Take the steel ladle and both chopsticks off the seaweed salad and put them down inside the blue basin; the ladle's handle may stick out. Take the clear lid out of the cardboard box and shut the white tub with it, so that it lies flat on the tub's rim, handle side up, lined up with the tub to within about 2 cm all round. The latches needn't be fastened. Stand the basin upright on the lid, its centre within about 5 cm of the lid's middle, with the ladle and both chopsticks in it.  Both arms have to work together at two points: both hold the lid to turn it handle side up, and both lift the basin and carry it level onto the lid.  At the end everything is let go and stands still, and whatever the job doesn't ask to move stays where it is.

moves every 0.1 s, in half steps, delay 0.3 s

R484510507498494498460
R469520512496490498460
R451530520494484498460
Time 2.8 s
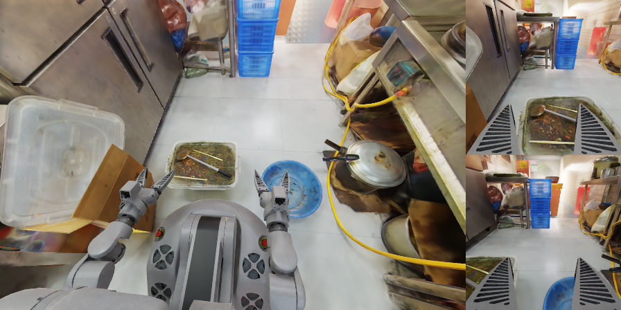C561 R531667322505537593600500495119e506642162 L408671328510540591599499490119e388638167

R444536524494482496460
R461524517496486496460
R461524517496486496480
R451534520496484494495
R442538522494480494500
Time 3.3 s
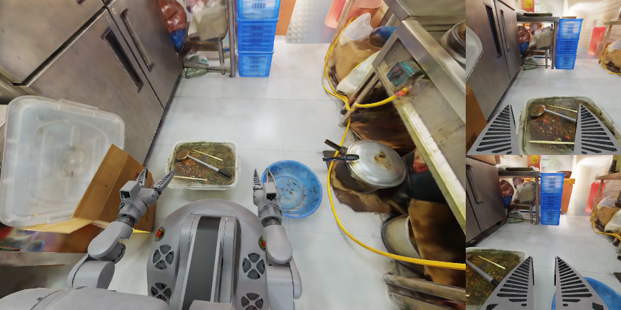C561 R521673326495540591600499506033e510646166 L408671328510540591599499490119e388638167

R467522515496488496500
R467520516496488496500
R451532518494484496500
R444536522494480494500
R465522517498488494500
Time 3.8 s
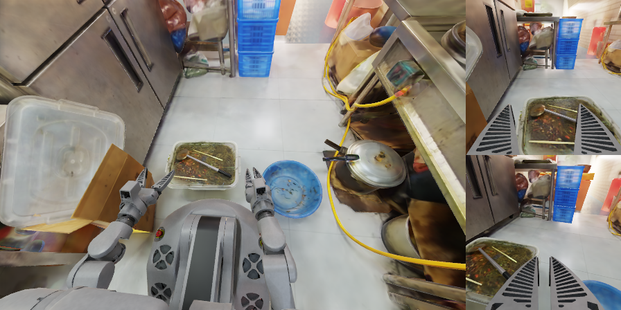C561 R510680330485544588598497519020e517652172 L408671328510540591599499490119e388638167

R467522516498488494500
R451532518494482494500
R443534520492480495500
R467520516496488496500
R467520516496488494500
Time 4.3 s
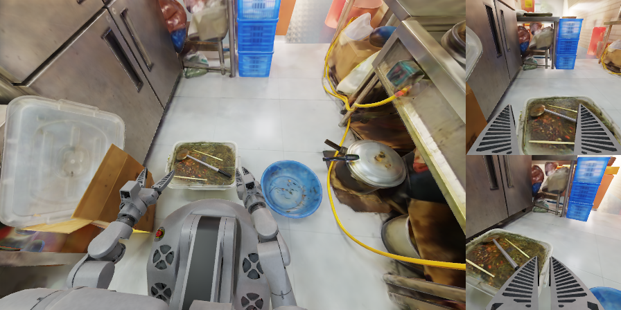C561 R497688334474549583594495533020e522657181 L408671328510540591599499490119e388638167

R447532516494482494500
R445532522493480492500
R469520516496488494500
R471518516496486494500
R449530514494480494500
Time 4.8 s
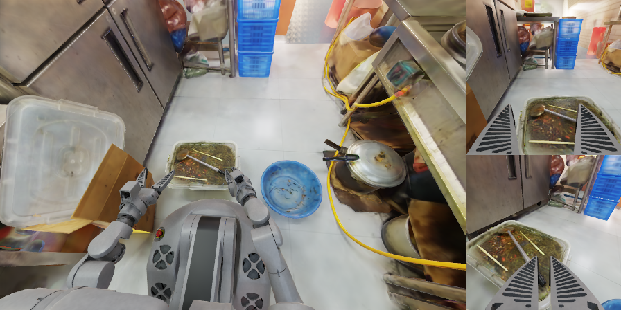C561 R483695337463555575588494547020e527661193 L408671328510540591599499490119e388638167

R443532520493480492500
R467520516496488494500
R469518516496486494500
R447530512491480493500
R443530518491480491500
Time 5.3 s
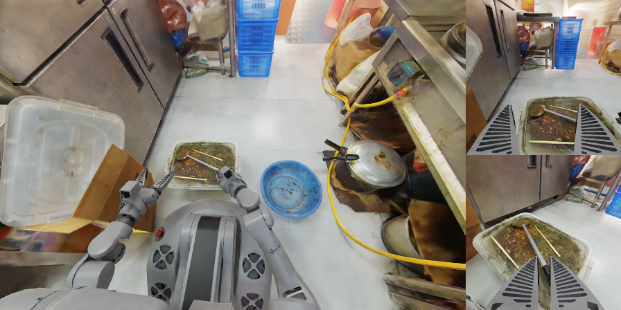C561 R471702340455561566580493560020e531664208 L408671328510540591599499490119e388638167

R445526520491478491500
R445524518491478491500
R451520520491480491500
R447520516491478491500
R441522514489476489500
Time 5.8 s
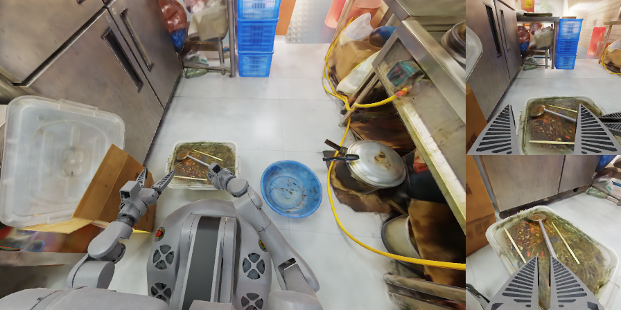C561 R457710342449569551566494574020e531664225 L408671328510540591599499490119e388638167

R453514514491482491500
R453510516493480488500
R442518506489476485500
R463504515493484488500
R467498515495484490500
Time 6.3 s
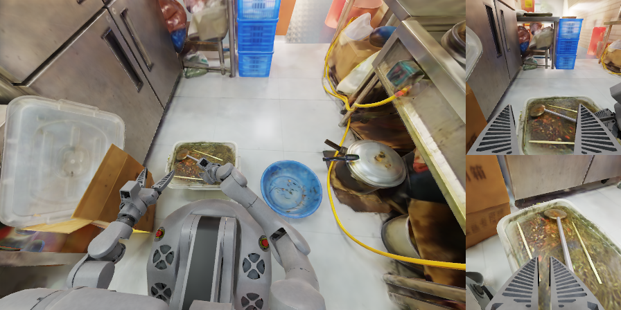C561 R443718343447578534550496587020e528659246 L408671328510540591599499490119e388638167

R464512501493482486500
R463504509495482488500
R477496510498490494500
R483496509497490492500
R482504497495488490500
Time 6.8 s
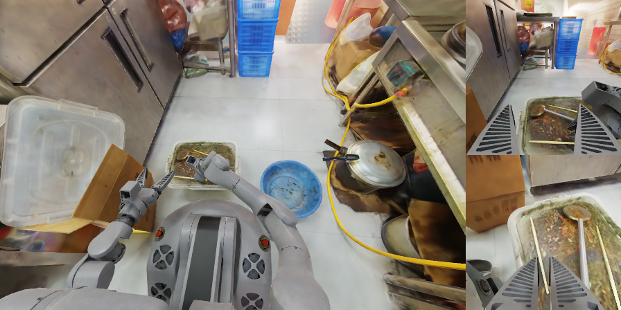C561 R433722343453586518534499594020e521651263 L408671328510540591599499490119e388638167

R480498505497488490500
R482500503497490492500
R484496505500492494500
R488500503499490492500
R490502503497488490500
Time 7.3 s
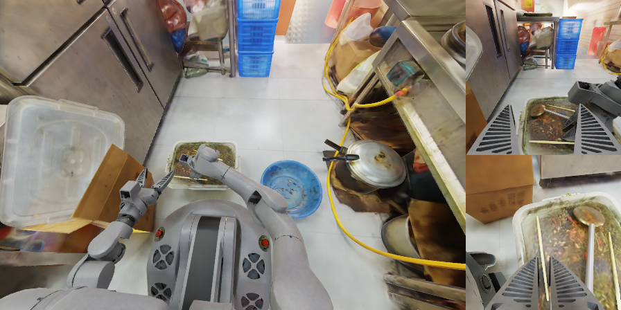C561 R429724343459590510524500597020e515644272 L408671328510540591599499490119e388638167

R490500507497488488500
R492498507499490488500
R494496506501490490500
R496498506502494494500
R496496506
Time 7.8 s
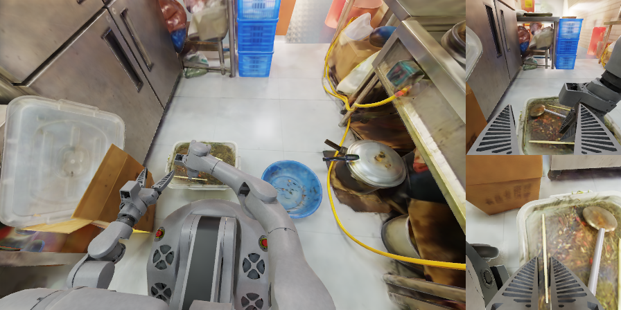C561 R427725342466594504515502599020e508638277 L408671328510540591599499490119e388638167

hold
hold
hold
hold
hold
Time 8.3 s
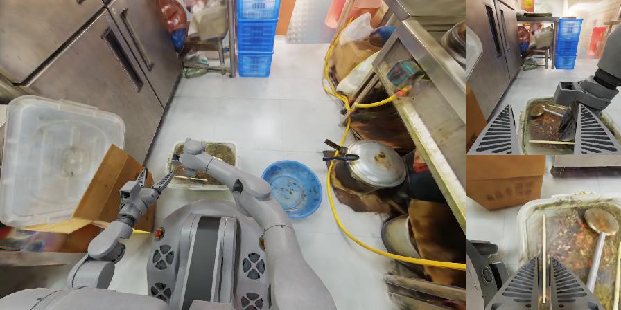C561 R426725343469595503512501599020e504635278 L408671328510540591599499490119e388638167

hold
R496514502
R488528503
R484538501500498498500
R484538499
R486526501
R488520499
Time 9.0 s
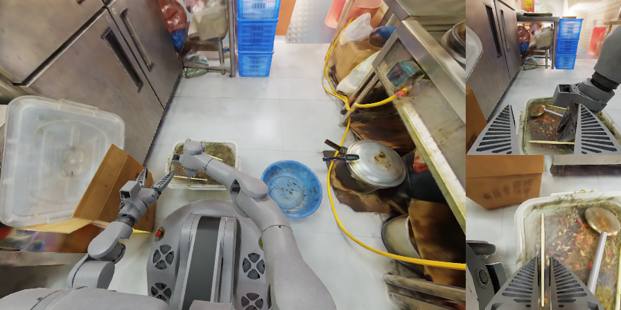C561 R425728343470595503512501599020e501635278 L408671328510540591599499490119e388638167

R492520499
R492518499
R494512498
R494510498
R496512500
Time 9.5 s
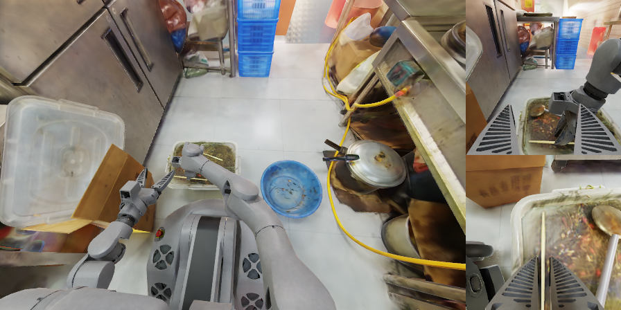C561 R423734344470595503511501599020e495634276 L408671328510540591599499490119e388638167

R496512500
R496508500
R494508500
R494510500
R496506500
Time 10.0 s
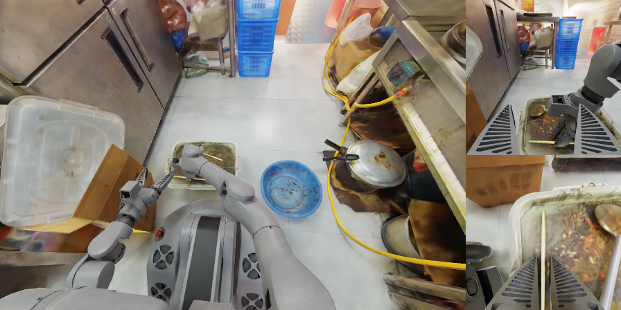C561 R422737344470595503511501599020e492634275 L408671328510540591599499490119e388638167

hold
hold
hold
hold
R498502500500500500486
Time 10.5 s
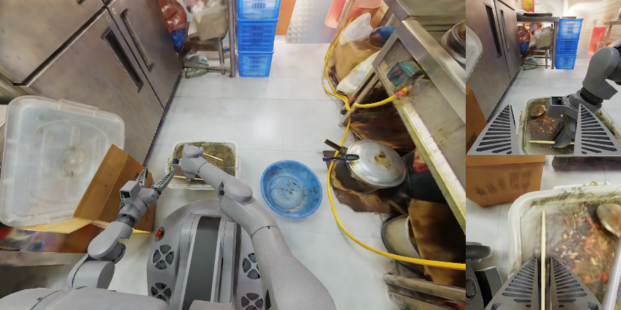C561 R421738344471596503511501599020e490633274 L408671328510540591599499490119e388638167

R498500500500500500486
R504480500
R508456499
R514444501
R516438505
R512462505
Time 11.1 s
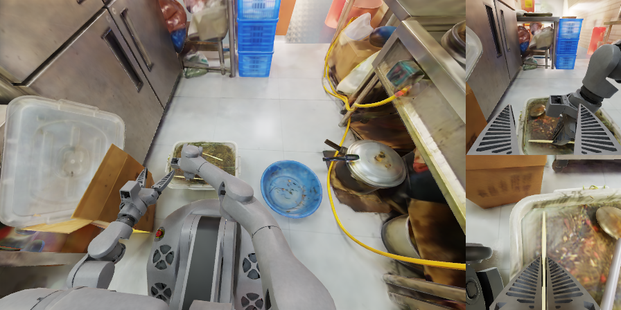C561 R421735343470595503511501599005e492633275 L408671328510540591599499490119e388638167

R508486505
R504496502
hold
hold
R520496504496504502500
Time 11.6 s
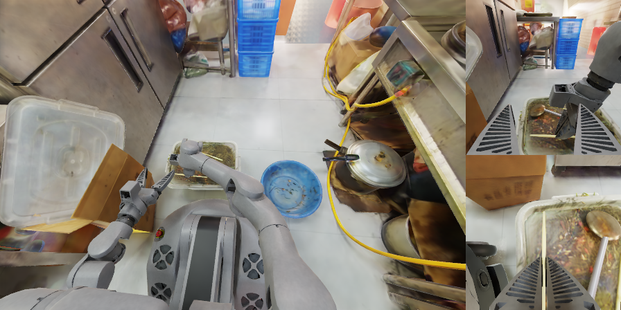C561 R423727343470595503511500599005e499634278 L408671328510540591599499490119e388638167

R541498507494508502500
R563502509492512503500
R569502505490512505500
R556502500492510505500
R556502500492510505500
R564502497490512505500
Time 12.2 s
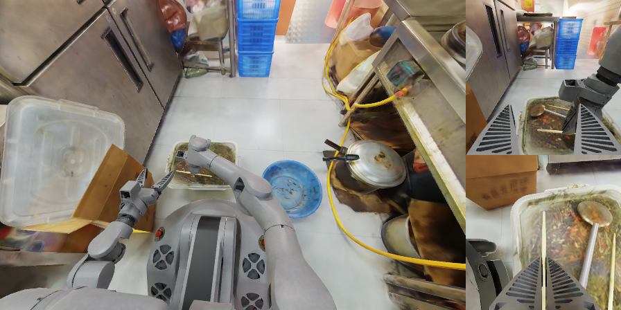C561 R432725346469595502517504599005e506635279 L408671328510540591599499490119e388638167

R574502500490512505500
R548504498494508504500
R548502498496508504500
R558500498494510504500
R574502498492514505500
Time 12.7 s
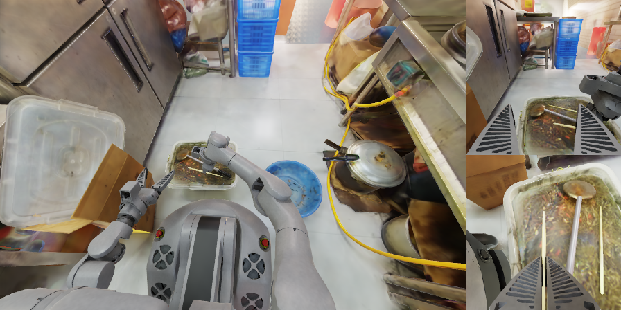C561 R448725348465594500525510596005e519637279 L408671328510540591599499490119e388638167

R550502496494510502500
R552506494496508502500
R558502496496510504500e555500488
R572504495494512504500e561498483
R554502502498508502500
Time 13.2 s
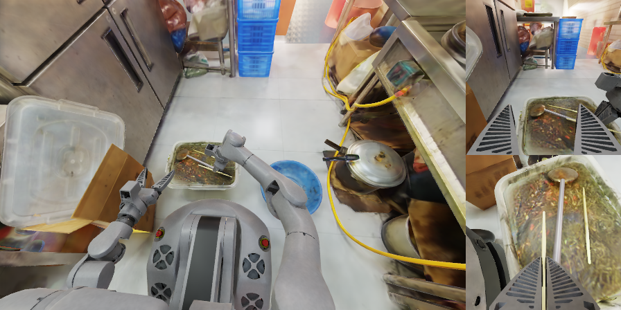C561 R462724349463593501533513593005e529639277 L408671328510540591599499490119e388638167

R550502498498508504500
R558502494498510506500
R572506497498512504500
R548508494498508502500
R548508494498508502500
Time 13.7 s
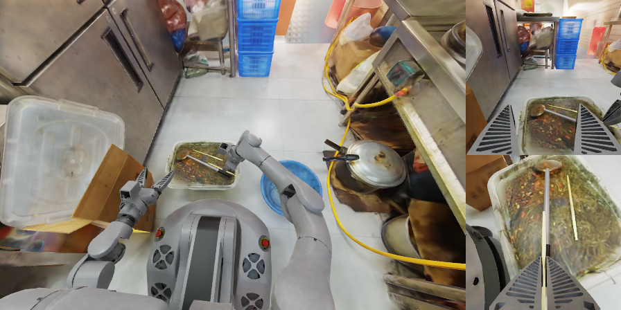C561 R477724350460592503541515590005e540639273 L408671328510540591599499490119e388638167

R558506496500510502500
R572510495500512502500
R546508493498508502500
R548512492500508502500
R558510494502510502500
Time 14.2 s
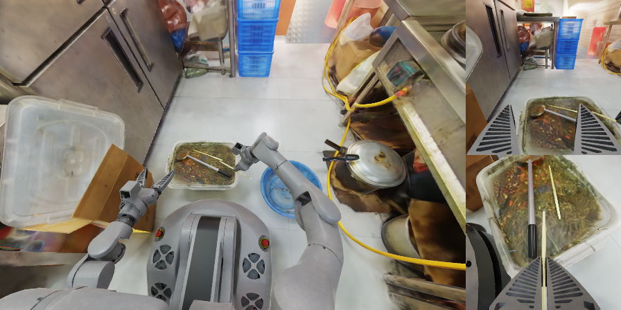C561 R493725350459591507549516586005e549640267 L408671328510540591599499490119e388638167

R572516491500512500500
R545512491500508500500
R546516493502508500500
R556520492502508500500
R567524489502510498500
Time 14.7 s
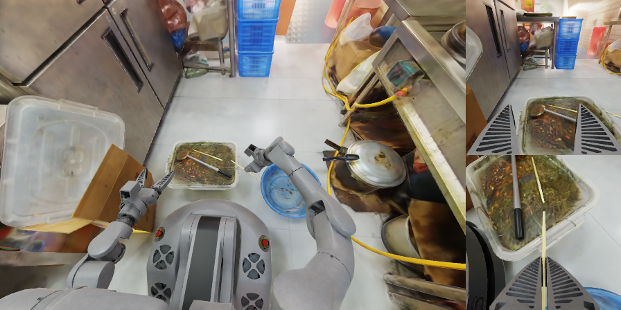C561 R508727350460591511556515581005e557640261 L408671328510540591599499490119e388638167

R545518491500508500500
R543524487500506500500
R553528490502508498500
R563534487502510496500
R541526489500508498500
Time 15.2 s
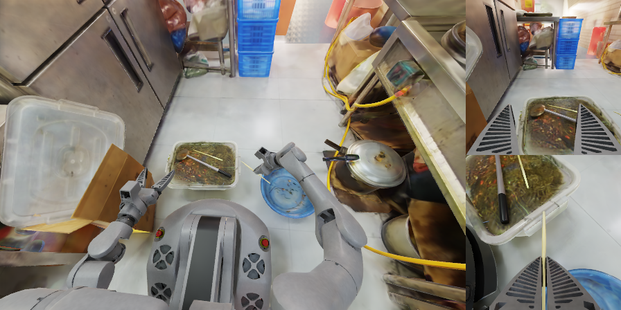C561 R522731349463591516562512578005e561640255 L408671328510540591599499490119e388638167

R541528487502506496500
R549534490504508496500
R557542484502508494500
R539532487500506496500
R539532489502506496500
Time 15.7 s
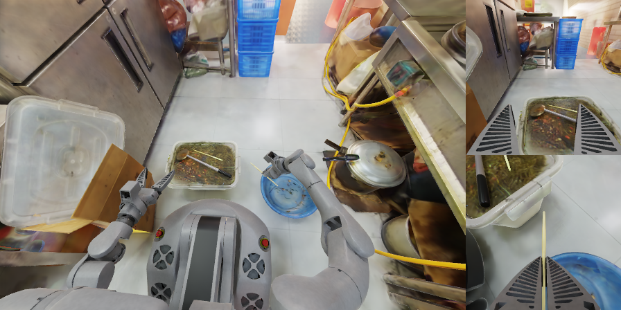C561 R536737348468592521568506573005e564641249 L408671328510540591599499490119e388638167

R549538490504508494500
R555548482504508494500
R537534487502506496500
R537538485502506494500
R545544489505506492500
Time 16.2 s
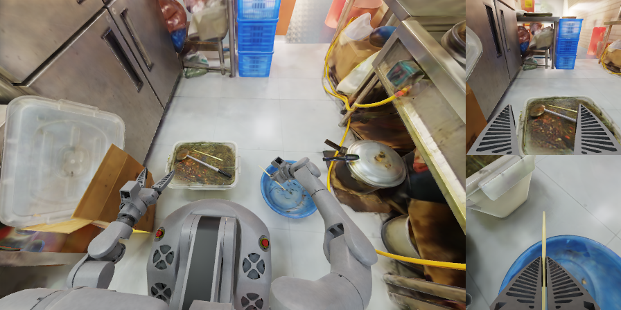C561 R549746346475593525572501569005e565643245 L408671328510540591599499490119e388638167

R549554482505506492500
R533538485502504494500
R531540486502504494500
R539550487505506490500
R543562481505506490500
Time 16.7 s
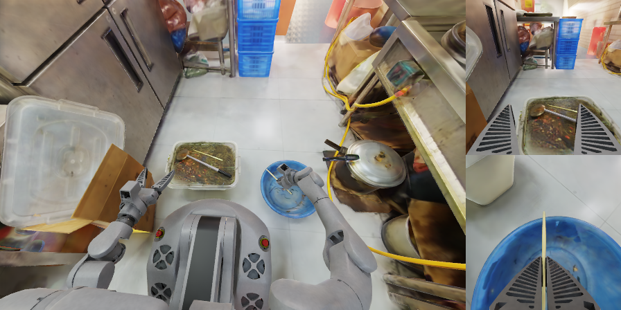C561 R560756343483594530576493565005e565645240 L408671328510540591599499490119e388638167

R525544486504504494500
R523546488503504492500
R529558488505506488500
R529568482507506487500
R515548487503502492500
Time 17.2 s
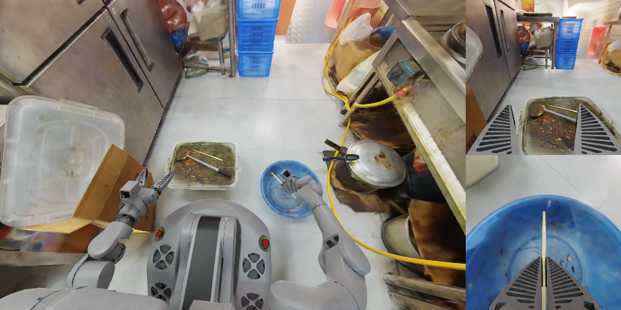C561 R570767341492594534578484561005e562648238 L408671328510540591599499490119e388638167

R511552487503502490500
R516556495509504485500
R507556491507504487500e448526504
R505548490505504490500
R495532492504502496500
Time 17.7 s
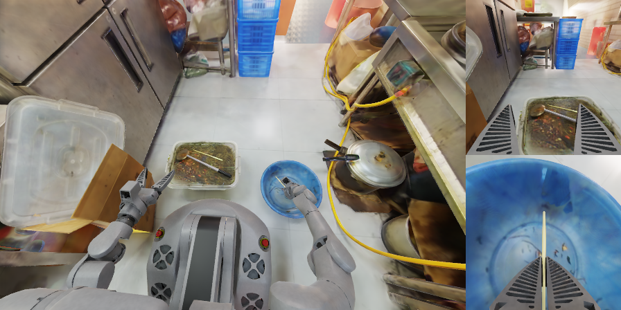C561 R578780339505592540577472557005e555653237 L408671328510540591599499490119e388638167

R496524496504502494500
R502524500505502490500
R496524500503502492500
R496520500504502494500
R496514502504500496500
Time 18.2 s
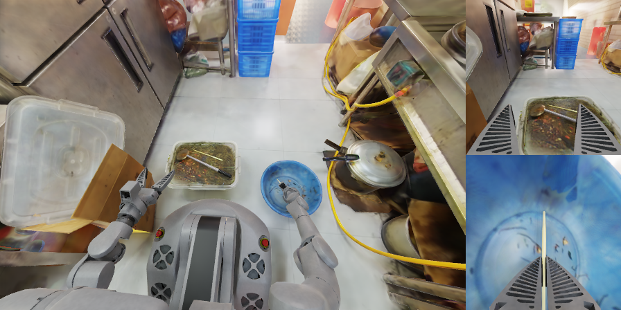C561 R580789337514589543576462553005e546657239 L408671328510540591599499490119e388638167

R494512502502500496500
R496508504
R494508504504500496500
R498508504505500492500
R494512500503502492500
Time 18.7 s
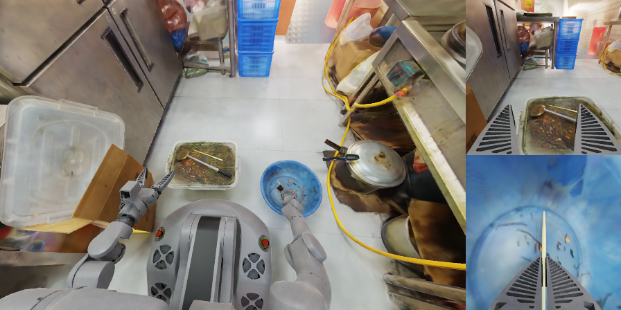C561 R581793337520587545575457551005e539659242 L408671328510540591599499490119e388638167

R494506502502500496515
R492502505502500500515
R498500502502500500509
R496500502
hold
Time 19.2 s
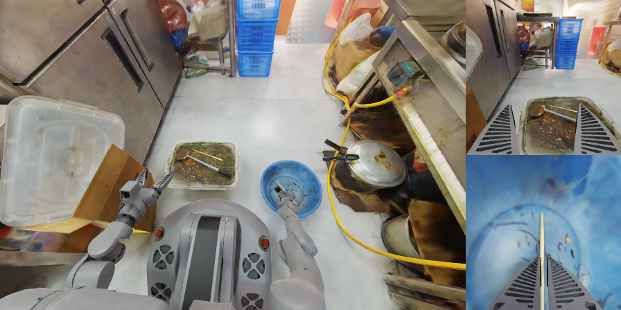C561 R581795337524585547573452549015e534659245 L408671328510540591599499490119e388638167

hold
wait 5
R498496498494496504500
R496492498491494509500
R494476504489490513500
R481464515487486519500
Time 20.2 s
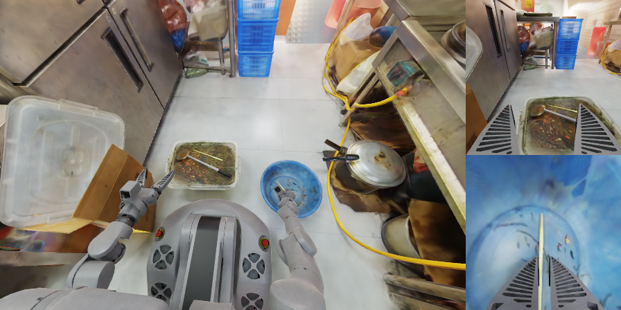C561 R579795338523585547573452550019e535659245 L408671328510540591599499490119e388638167

R466440531488486521500
R451422548487486519500
R442414552491484519500
R438412555493486517500
R435416549495488514500
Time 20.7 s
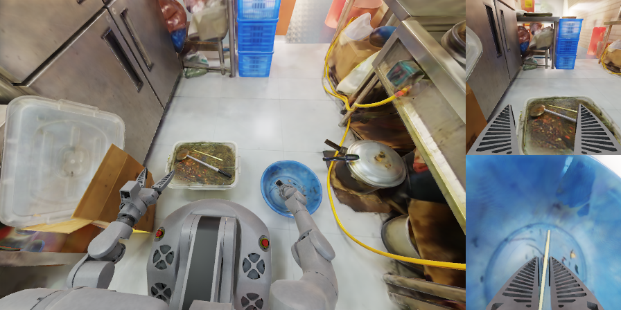C561 R571786342504592539572470563019e546656243 L408671328510540591599499490119e388638167

R430416551497488514500
R425418546497488514500
R423418546497488514500
R419420542499490514500
R417420542499490512500
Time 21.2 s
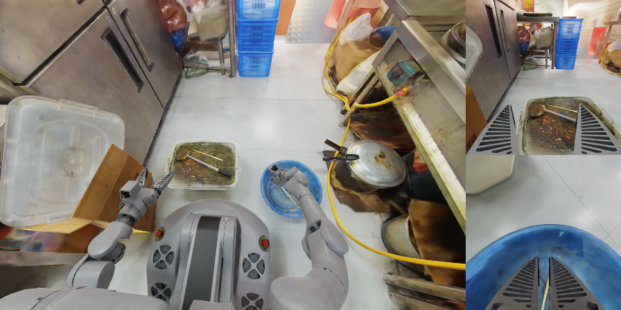C561 R553766354486593533566484573019e553650249 L408671328510540591599499490119e388638167

R415424538499490512500
R411424539501488512500
R404428533501488512500
R402428533499490512500e473492536
R414442527499492510500e472494530
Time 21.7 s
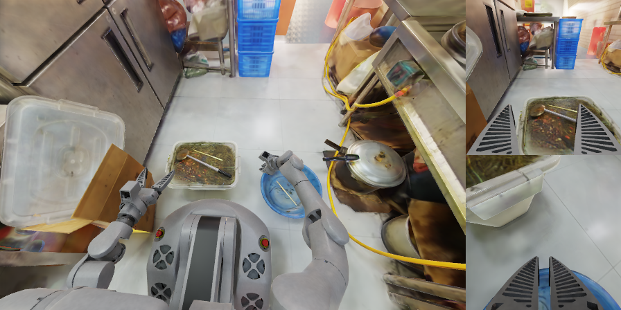C561 R532747363473591530559492580019e553646256 L408671328510540591599499490119e388638167

R430454523502492506500
R437460517500492506500
R459472513
R457476513500496502500
R445476510500496504500
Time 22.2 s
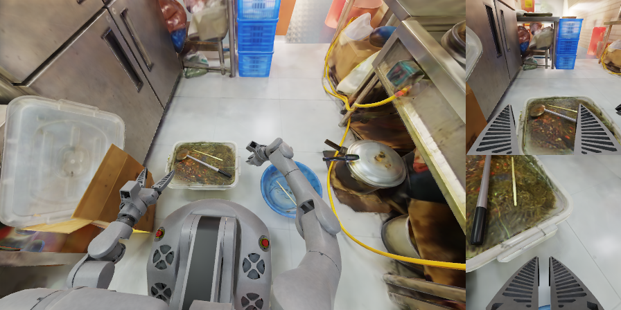C561 R510733370462589527552496585019e548644263 L408671328510540591599499490119e388638167

R435470513502494504500
R455478509
R452482508500496502500
R440484508500494504500
R430482509502494504500
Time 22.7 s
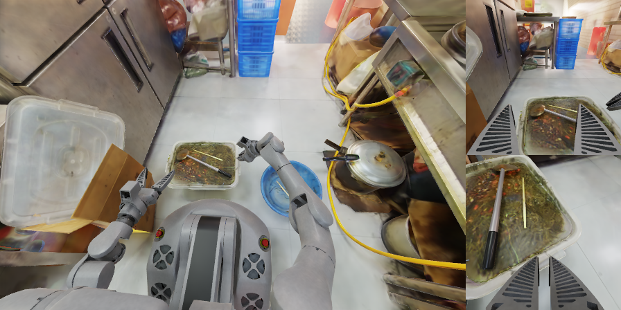C561 R497727372458587526549497587019e543643267 L408671328510540591599499490119e388638167

R452484508
R452488508502496502500
R441490510502494502500
R433490511502494502500
R455490509
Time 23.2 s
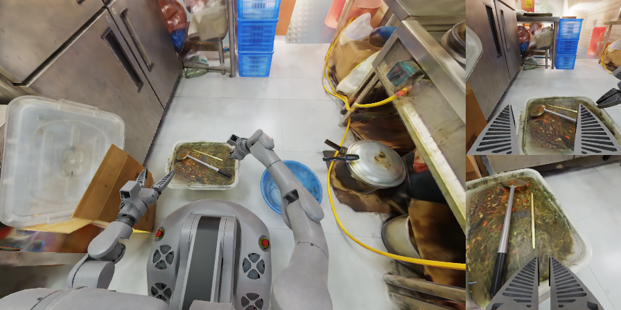C561 R482723374455586525545498589019e537642271 L408671328510540591599499490119e388638167

R463496509502498498500
R467502509502498498500
R466500507
R474500506502498498500
R478500506
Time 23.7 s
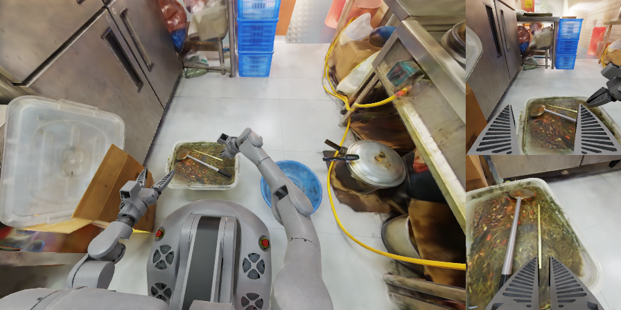C561 R469722375453585524541497591019e530642274 L408671328510540591599499490119e388638167

R486504507
R492506507502500498500
R492506507
R492506505
R494506504502498498500
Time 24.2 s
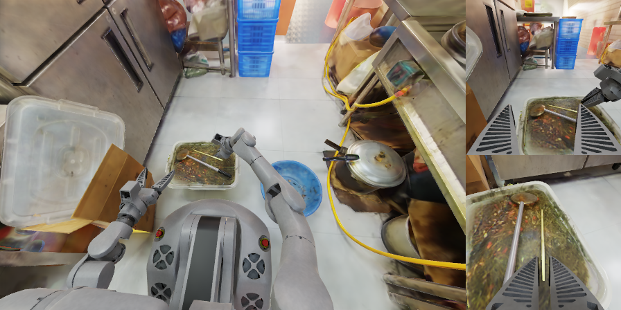C561 R463723376453585524540496592019e525641275 L408671328510540591599499490119e388638167

R496506506
R496504506
R498502506
R502500504
R504498504
